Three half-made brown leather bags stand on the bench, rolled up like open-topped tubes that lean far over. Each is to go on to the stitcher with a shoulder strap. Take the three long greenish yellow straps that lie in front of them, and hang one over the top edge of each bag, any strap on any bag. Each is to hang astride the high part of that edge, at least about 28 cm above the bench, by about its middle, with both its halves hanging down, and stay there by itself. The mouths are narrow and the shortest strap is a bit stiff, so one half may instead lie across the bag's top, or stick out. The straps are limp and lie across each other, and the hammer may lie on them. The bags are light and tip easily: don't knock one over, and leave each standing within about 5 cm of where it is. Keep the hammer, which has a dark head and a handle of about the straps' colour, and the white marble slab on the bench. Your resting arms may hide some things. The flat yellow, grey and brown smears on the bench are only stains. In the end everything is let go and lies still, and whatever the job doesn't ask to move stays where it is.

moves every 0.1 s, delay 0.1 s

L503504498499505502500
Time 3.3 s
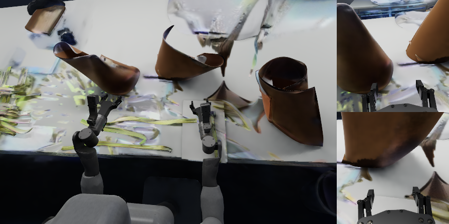C566 R508722360492523597600501508073e511720216 L398698365520529594598498480073e376721237

L506508497498510503500
L506512496497513505493
L507513495497515506493
L508514494496518507491
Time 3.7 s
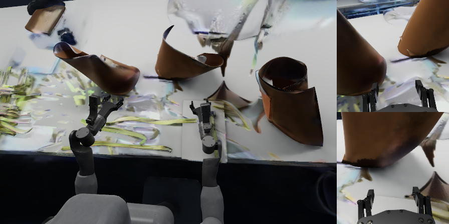C566 R508722360492523597600501508072e511720216 L401701363533533589594502465069e367718238

L509515494495520508494
L509516494496521508492
L510517494496522508494
L509520493495522509492
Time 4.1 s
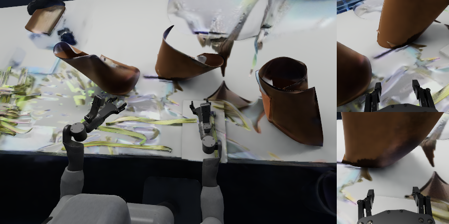C566 R508722360492523597600501508072e511720216 L406707360554542573578507438059e352710242

L508519494495522509495
L509520494495522509495
L509520495496521508500
L510521494496521508500
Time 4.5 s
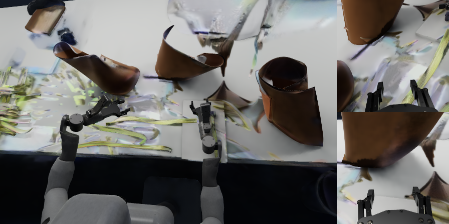C566 R508722360492523597600501508072e511720216 L411715356569553550553510416052e343700250

L509523494495522508500
L509523495495522508500
L510523496496521508500
L512523494496521508500e512476534
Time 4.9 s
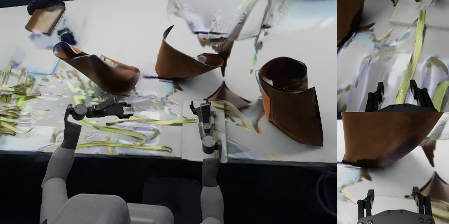C566 R508722360492523597600501508072e511720216 L415724353574563523523509403051e344692261

L512523494495521508500e516474535
L508520496496519508500
L509517497497516506500
L507515497497514505500
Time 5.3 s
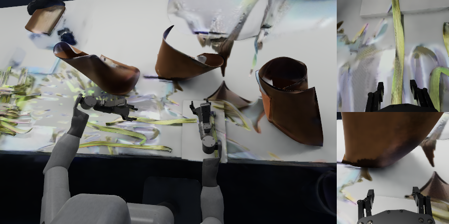C566 R508722360492523597600501508072e511720216 L420733350570571498493504400051e351683274

L503515497497513506500e517462527
L499509500499507505500
L496505502500502504500
L498501501
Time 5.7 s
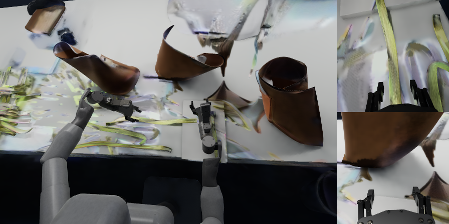C566 R508722360492523597600501508072e511720216 L422737348566574486480500402051e356673282

hold
hold
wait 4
L503509500
L505518501
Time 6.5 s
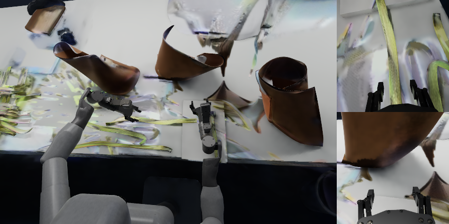C566 R508722360492523597600501508072e511720216 L422738349565574486479500402051e357673282

L505526500
L504528500500501500500
L504527500e515504505
L504526500e516503505
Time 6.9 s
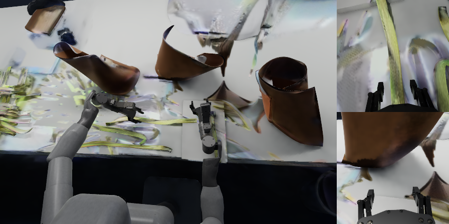C566 R508722360492523597600501508072e511720216 L424747349566574486478501402051e361676283

L500522500
L500516500
L500510499499500500460
L500505499499500500460
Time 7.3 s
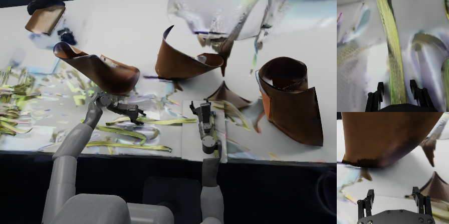C566 R508722360492523597600501508072e511720216 L425753349565574485478500403045e366677284

L499505499500499501460
L498504499500499501475
L498503498500500501476
L498503498499500501477
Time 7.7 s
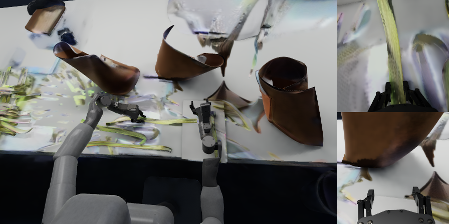C566 R508722360492523597600501508072e511720216 L425753350566574486478501402023e366677284

L498503499499500501477
L498503499
L498503499
L498503499
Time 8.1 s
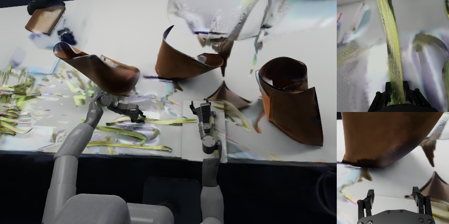C566 R508722360492523597600501508072e511720216 L425753350565574485478500402023e367677285

L498503499
L498503499
L498503499
L498503499
L498503499
L495489499500498497490
L492474500499497494490
L489461502499495492490
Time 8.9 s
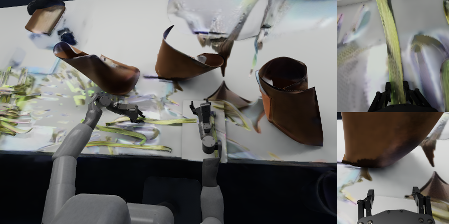C566 R508722360492523597600501508072e511720216 L424751349567573486479500402023e364676284

L491455503500495491490
L489446504500495489490
L488439504499494488490e471481489
L486435505500493488490e470479487
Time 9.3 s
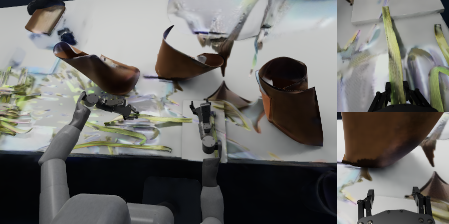C566 R508722360492523597600501508072e511720216 L420732350578562490487500401023e353672280

L483436503500493489490
L482436503500491488490
L481435503501490488490
L477437503502487489490
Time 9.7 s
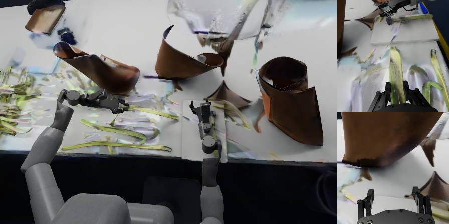C566 R508722360492523597600501508072e511720216 L414707351588548499498500400023e341666273

L475437503502486490490
L472439501503484491490
L471439501503481492490
L467442499503480493490
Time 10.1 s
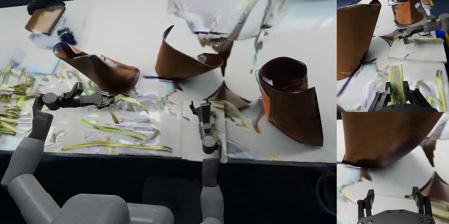C566 R508722360492523597600501508072e511720216 L403683353592535520521501402023e329661260

L466444499503479494490
L467445499504479494490
L468444499504479494490
L470445501505479494490
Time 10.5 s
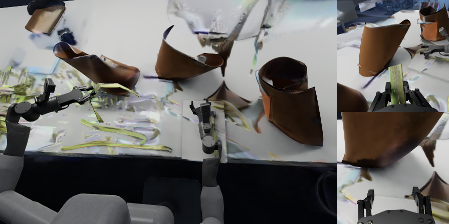C566 R508722360492523597600501508072e511720216 L390661354584525549550501414023e320656244

L473446502506479495490
L477449502506479495490
L479449503506479495490
L481451505507479496490
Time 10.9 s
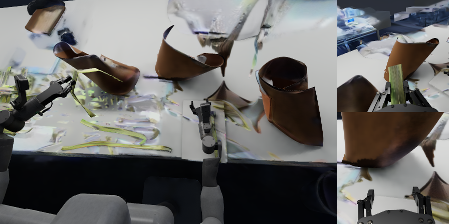C566 R508722360492523597600501508072e511720216 L378640357565514574575501434023e316652233

L483451506508479497490
L486453505508480497490
L488454505509480497490
L492460505508483497490
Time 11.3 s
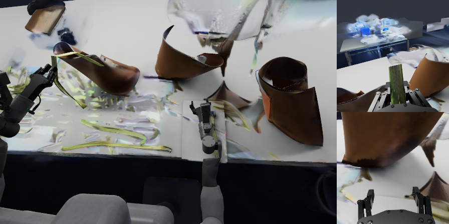C566 R508722360492523597600501508072e511720216 L369622361539503592592502461023e316651231

L494464504506486497490
L494468503505487497490
L495470503505488498490
L500482501503494499490
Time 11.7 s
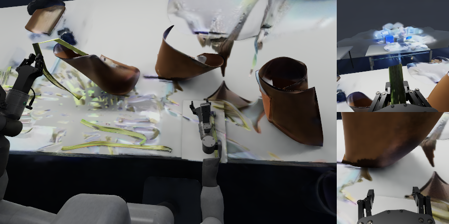C566 R508722360492523597600501508072e511720216 L364609363517494598599500483023e317651237

L503492499e502504506
L500497498e501505502
hold
hold
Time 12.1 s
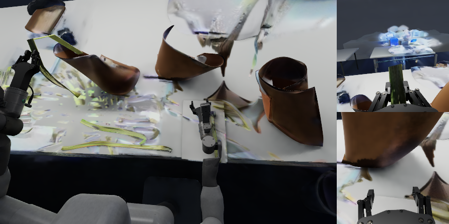C566 R508722360492523597600501508072e511720216 L364606363514492599599500486023e318652241

hold
hold
hold
hold
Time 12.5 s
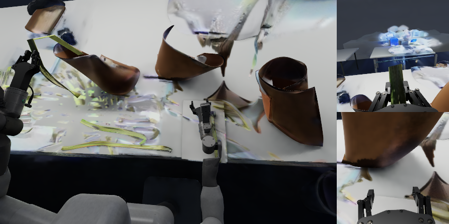C566 R508722360492523597600501508072e511720216 L365605363514492599599500486023e318652241

hold
hold
hold
hold
L499500515500497500490
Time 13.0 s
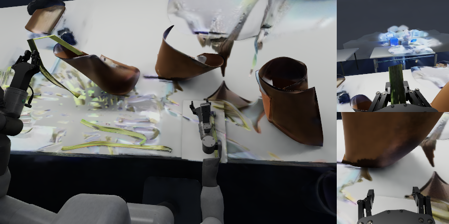C566 R508722360492523597600501508072e511720216 L365606363514492599599500486023e319653242

L499500529500494500490
L500505535500494500490
L499508535499494500490
L497517537498494499490
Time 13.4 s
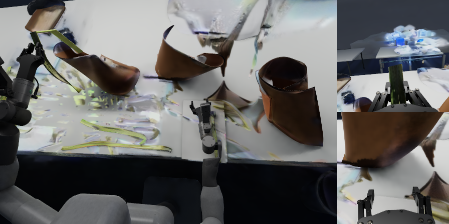C566 R508722360492523597600501508072e511720216 L364607374506492599600501494023e323654251

L497523539498494499490
L497534537496495499490
L498542533495496499490
L497550526494497500490
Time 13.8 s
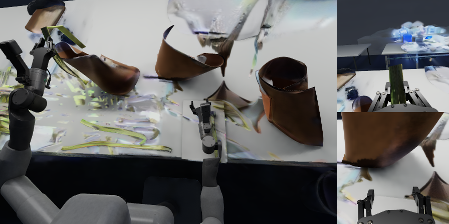C566 R508722360492523597600501508072e511720216 L364616388499495600600500501023e328657261

L498556521493499500490e507518507
L498559518492500500490e506520504
L498560516491500499490
L498557514491499499490
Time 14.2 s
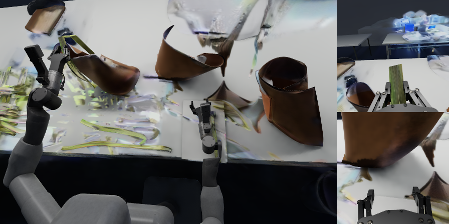C566 R508722360492523597600501508072e511720216 L363638396497505600600501503023e331662264

L498554512492500499490
L499549510493500499490
L497546509493499500490
L499538507494500500490
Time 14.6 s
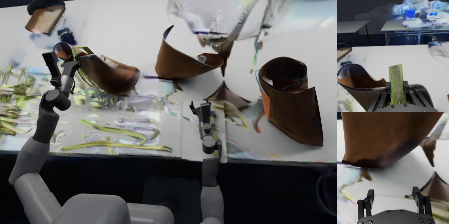C566 R508722360492523597600501508072e511720216 L363658401497515599600500503023e333666264

L499533505495500500490
L499525503496500500490e504510501
L500522502497500500490e504510501
L499512501
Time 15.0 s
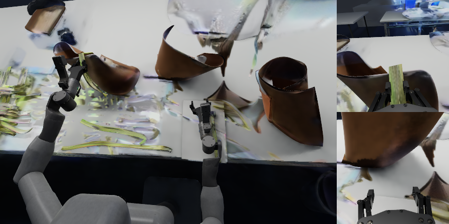C566 R508722360492523597600501508072e511720216 L363670402497522598600501503023e334669265

L498505501
hold
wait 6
R486500499499496499500 L500500500500500500522
R471501497498491499500 L500500500500500500522
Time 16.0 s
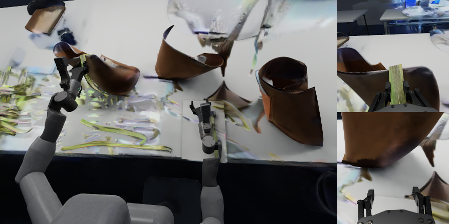C566 R507722359491524597600501509072e512720216 L363672403497523597600500503024e334670265

R460500496497488498494 L500500500500500500519
R458499496496487498494
R449498495496485498491 L500498485
R443498495496483497494 L499495470501500500500
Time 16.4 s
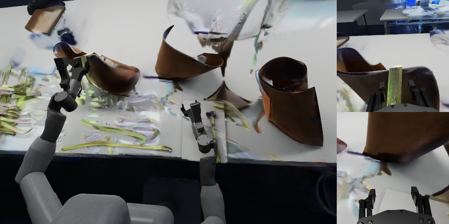C566 R492723358476529593597500525066e514720218 L363672402497523597600500503044e333670264

R438499494496481497492e511495520 L492491460
R438499494495481497495 L487490456502500500500
R438502492495481496493 L482488455
R437502491495481496495 L481489455
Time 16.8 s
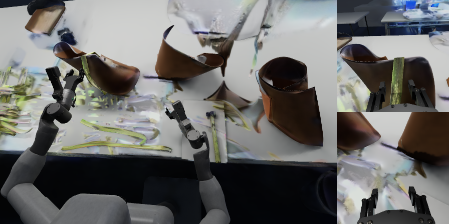C566 R467723355454537581587499549057e517718226 L359668387497520598600499504044e325667252

R439506488495481496495 L478487462
R440506487496482495500 L476487469
R440509484496482494500 L486493483
R439509481496482494500 L495498494
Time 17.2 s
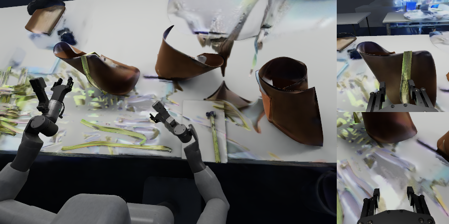C566 R442726350438545564571499570052e516715237 L351663373496520598600500504044e318659237

R441512479496482494500 L502502498
R441513478496482494500 L501501499
R444514478496483493500
R445513478496483493500
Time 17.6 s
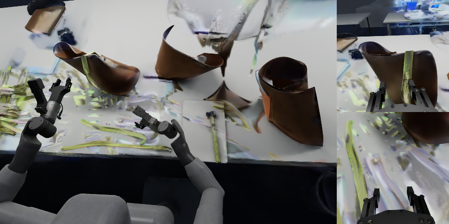C566 R418732341428554543551498586052e511711248 L350663372496520598600500504044e317658236

R452511481497485494500
R458509484498487495500
R464509486498489496500
R466508487498490496500e483481522
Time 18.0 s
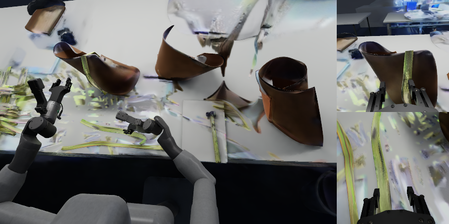C566 R400736333425562526532500595052e503706257 L350663372497520598600500504044e317658236

R481504493499494497500e492486516
R495501500501498498500
hold
hold
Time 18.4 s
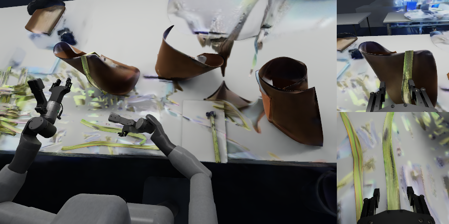C566 R393738331426564520526500597052e500702262 L350663372497520598600500504044e317658236

hold
R497512501
R493524502
R492533500
R492535499
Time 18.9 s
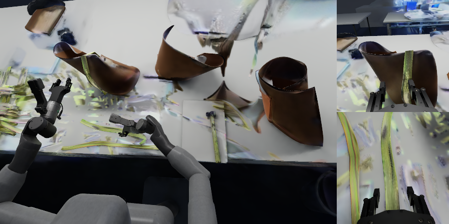C566 R392743332426564520526499597052e498702262 L350663372497520598600500504044e317658236

R495530499499499500500e494497503
R497524498e497495505
R500512501500500499460
R502507501500500498460
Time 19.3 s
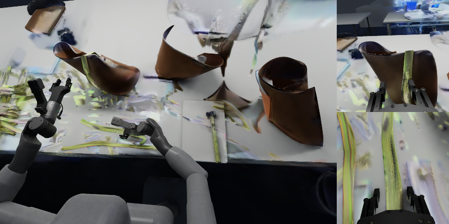C566 R389752332424563519525500597046e495702262 L350663372497520598600500504044e317658236

R503507499499500498460
R504506501500501498473
R505506501500501498474
R505506500500501498475
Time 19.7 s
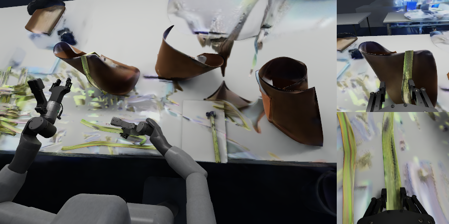C566 R388753332425563519524500597025e495701262 L350663372497520598600500504044e317658236

R504506500499501499475
R504506500
R504506500
R504506500
R504506500
R504506500
R504506500
R504506500
R504506500
R507491501500502501490
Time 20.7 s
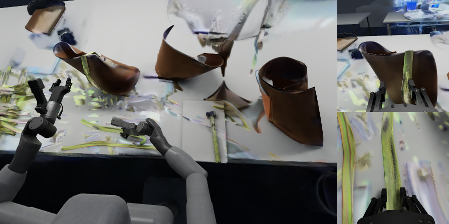C566 R388753332425563519525500597025e496702262 L350663372497520598600500504044e317658236

R511476503501503503490
R511458505502504506490
R508449505503505508490
R511441506504506510490
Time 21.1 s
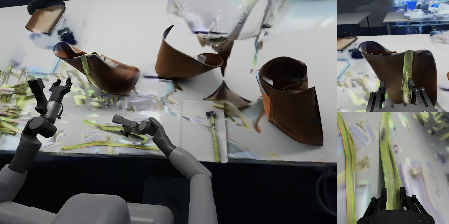C566 R393743333423560524529500596025e501703261 L350663372497520598600500504044e317658236

R513435506504506511490e523501497
R515431507504506511490e521499498
R517430508505506510490
R519429509506508510490
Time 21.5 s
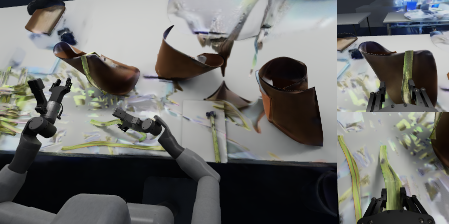C566 R398718336418547533538500593025e509704259 L350663372497520598600500504044e317658236

R522432508506509510490
R526433507506509510490
R529435508506510509490
R533437509507511509490
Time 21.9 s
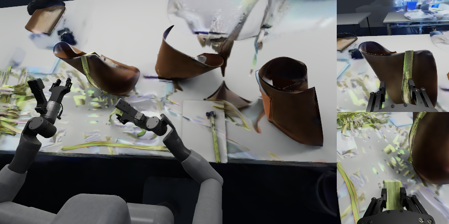C566 R408692339419534547550499587025e512706256 L350663372497520598600500504044e317658236

R534437508508512509490
R537439509508512509490e505500498
R536438508508511509490e504498502
R538439509508512508490
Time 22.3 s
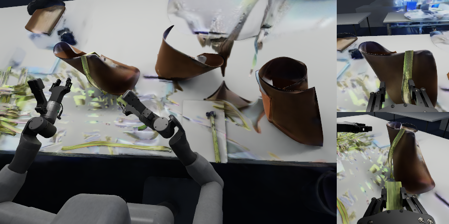C566 R422669343425519563564497577025e512707255 L350663372497520598600500504044e317658236

R537436508508512509490
R537436507508512509490
R538437507508513508490e497490513
R541441506508514507490e502489513
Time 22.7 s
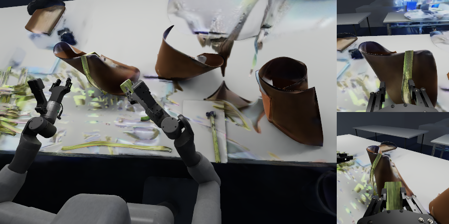C566 R438646347436505577577498564025e510705257 L350663372497520598600500504044e317658236

R545446505509515506490
R550452504509516505490
R553455502508517504490
R558460501508518503490e511491507
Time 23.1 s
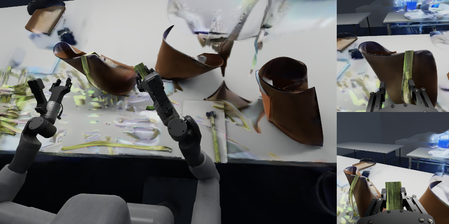C566 R457627350456493589590498544025e510702261 L350663372497520598600500504044e317658236

R560464500508519503490e516491506
R564468500508521501490
R563469499508521501490
R564470499508521501490
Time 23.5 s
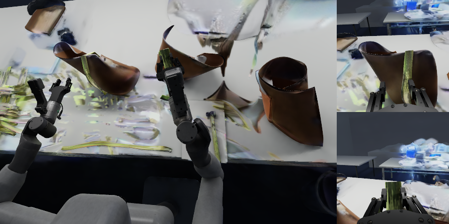C566 R482615351483483597599497517025e514699263 L350663372497520598600500504044e317658236

R564471499507521501490
R565473498506522501490e518488505
R565476497506522502490e519487505
R564481495504522501490
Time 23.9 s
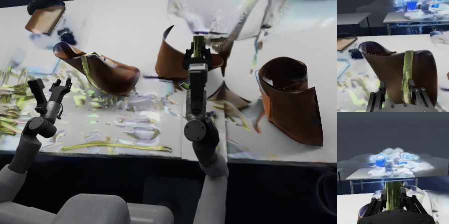C566 R509605351514474596599498485025e519695265 L350663372497520598600500504044e317658236

R563486494502523501490
R563491492501524501490
R563496491500524502490
R563500490498523502490
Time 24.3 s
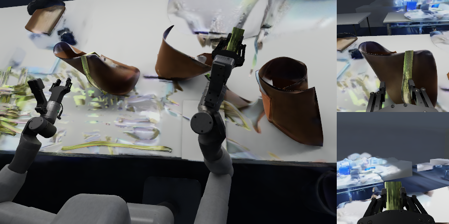C566 R535600348545473585588500453025e523692266 L350663372497520598600500504044e317658236

R562502489497523502490e509490503
R556502489498521502490
R548501490498519502490
R541501492499516502490
